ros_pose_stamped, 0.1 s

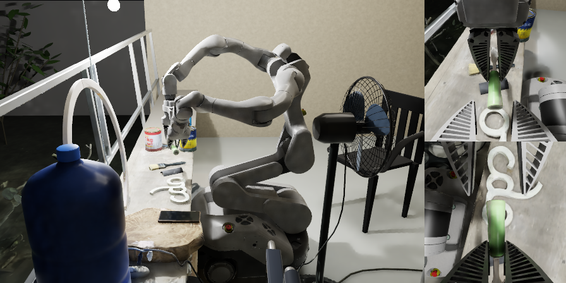R 551 -9 179, -3 17 -99, 99 14 0, 24. L 538 82 218, 10 -65 -75, -99 -14 -1, 58. Camera 558 1842 877, -11 -93 -34, -99 11 0
right_pose: {position: {x: 0.5510, y: -0.0085, z: 0.1787}, orientation: {x: -0.655, y: -0.751, z: -0.054, w: 0.064}}
right_gripper: {position: 0.0236}
left_pose: {position: {x: 0.5383, y: 0.0825, z: 0.2182}, orientation: {x: 0.705, y: -0.615, z: 0.269, w: 0.229}}
left_gripper: {position: 0.0585}

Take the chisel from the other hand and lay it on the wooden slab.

right_pose: {position: {x: 0.5511, y: -0.0084, z: 0.1788}, orientation: {x: -0.655, y: -0.751, z: -0.055, w: 0.063}}
right_gripper: {position: 0.0128}
left_pose: {position: {x: 0.5380, y: 0.0703, z: 0.2001}, orientation: {x: 0.705, y: -0.615, z: 0.268, w: 0.230}}
left_gripper: {position: 0.0597}
